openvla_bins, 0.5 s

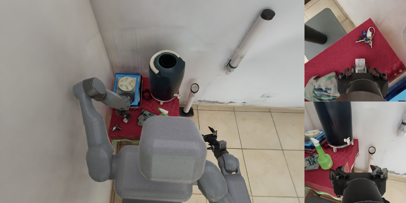R 349 186 1123, -19 -46 87, 98 -19 12, 89. L -212 145 1339, -6 50 86, -79 -55 26, 32. Camera 1305, 0 -44 -90

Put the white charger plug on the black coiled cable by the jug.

128 128 128 128 128 128 255 172 83 106 150 135 113 0
